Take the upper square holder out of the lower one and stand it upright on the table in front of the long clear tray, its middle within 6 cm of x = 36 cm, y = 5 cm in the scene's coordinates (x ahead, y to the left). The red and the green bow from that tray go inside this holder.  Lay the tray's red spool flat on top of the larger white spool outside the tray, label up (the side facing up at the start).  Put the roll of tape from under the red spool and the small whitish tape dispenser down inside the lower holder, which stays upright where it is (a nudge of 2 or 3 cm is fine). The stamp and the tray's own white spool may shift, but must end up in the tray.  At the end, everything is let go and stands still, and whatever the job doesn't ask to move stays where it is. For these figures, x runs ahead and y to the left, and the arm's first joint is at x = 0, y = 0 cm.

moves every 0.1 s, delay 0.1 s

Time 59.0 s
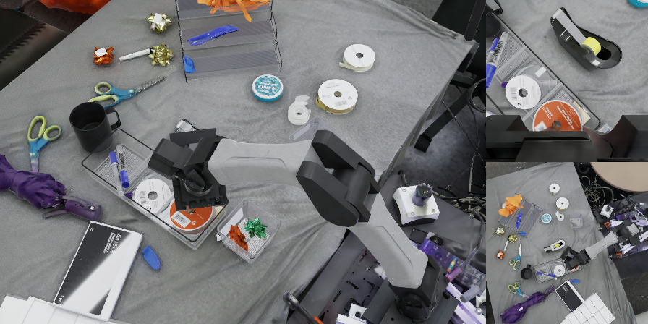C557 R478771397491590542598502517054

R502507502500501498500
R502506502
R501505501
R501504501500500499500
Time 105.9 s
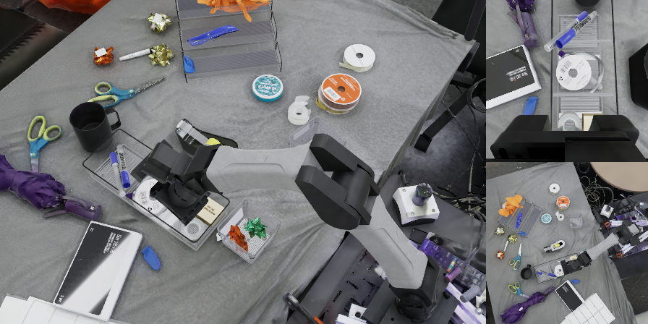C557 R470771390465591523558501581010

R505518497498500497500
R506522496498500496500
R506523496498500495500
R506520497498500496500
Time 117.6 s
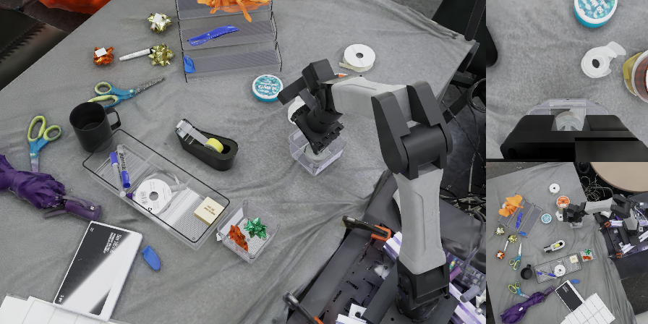C557 R543779437480595523575500566011

R499508505502500502507
R499506505502500502507
R499503504502500502507
R499501504502500502507
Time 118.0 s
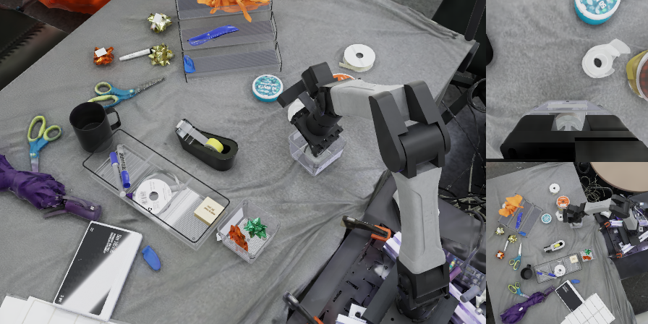C557 R543781437480595523575500566011

R499500504502500502507
R499499504502500502507
R499499504502500502507
R500499504502500502507
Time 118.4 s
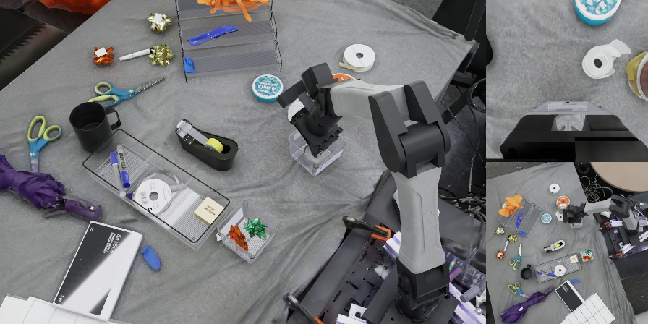C557 R543782438479595524575500566011

R500499503501500501507
R500498502501500501507
R499498501501500500507
R500498501501500500507
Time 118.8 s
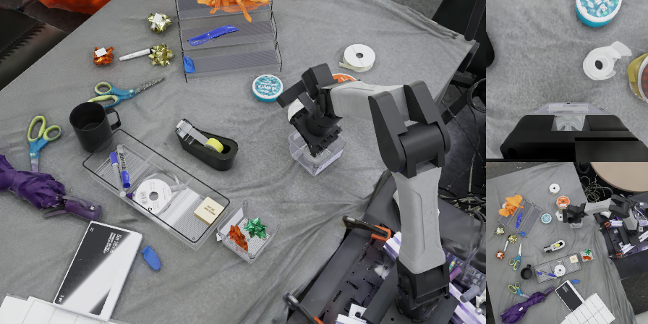C557 R543782438478594524575500566011

R500498501500500500507
R501498500500500500507
R501498500500500500507
R500498500500500500507
R500498500500500500507
R500498500500500500507
R500499500500500500507
R500499500500500500507
R500498500500500500507
R500499500500500500507
R500499500500500500489
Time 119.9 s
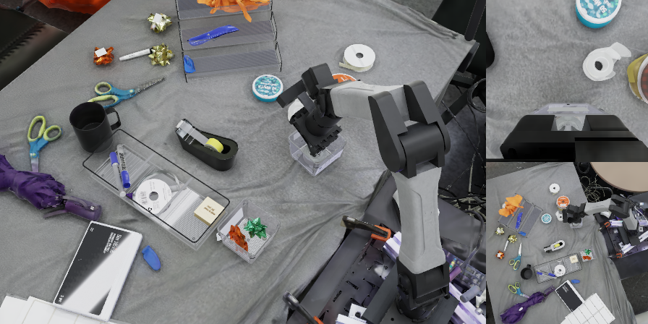C557 R542782438478594525575500566011

R500499500500500500489
hold
hold
hold
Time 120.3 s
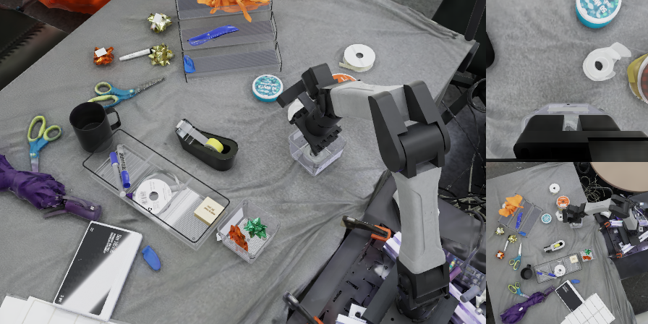C557 R542782438478594525575500566000

R500500500
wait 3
R500488500
R500476500
R500458501
R499440504
R497429510503502501540
R497429511502504501540
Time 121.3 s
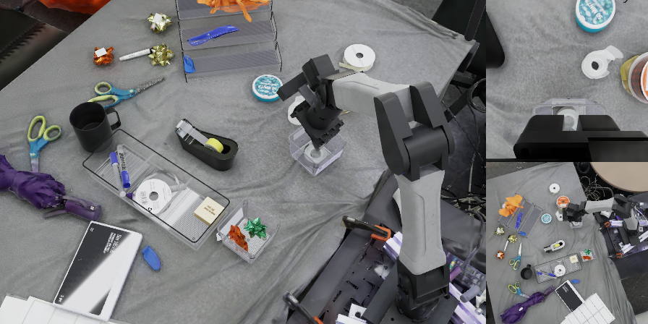C557 R542773438478595524575501566004

R497452520500510500540
R497476525496516499537
R499496522494518498519
R500515525491521496509
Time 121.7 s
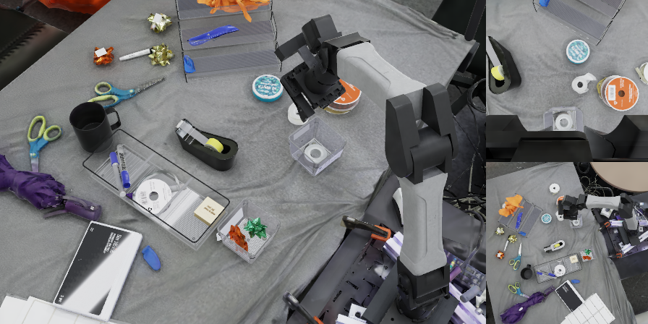C557 R538753449475591532578499562063

R504525525490523495500
R505521521492521495500
R505522524494520496500
R505523523494519496500
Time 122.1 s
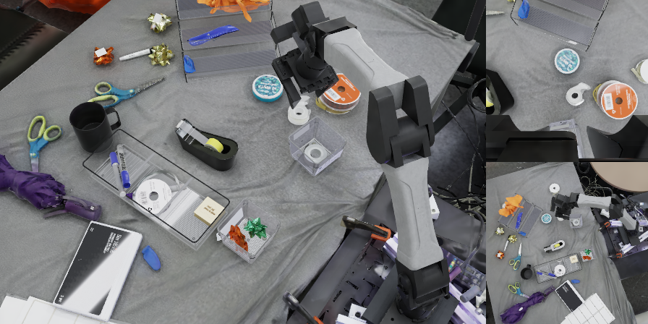C557 R535756458481593531587501550067

R504523521496516496500
R506531513495513496500
R508533504494511496500
R507532506495509496500
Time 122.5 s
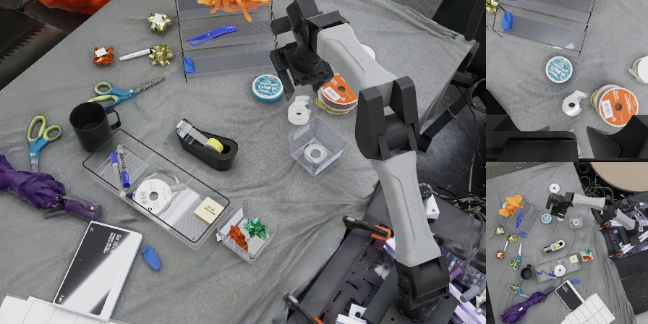C557 R534759465484593532591502541067

R507527506497507497500
R507523506498506497500
R506521505499506497500
R506522506499505497500
